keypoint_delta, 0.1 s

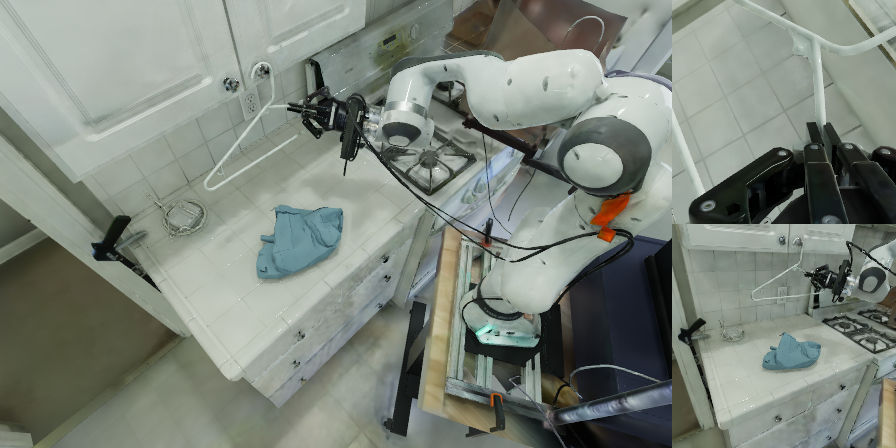R -107 588 734, -98 -9 20, 17 -87 47, 7. Camera 955, 0 84 55, 100 0 0

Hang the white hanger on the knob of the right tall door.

R500499500501496504498508497
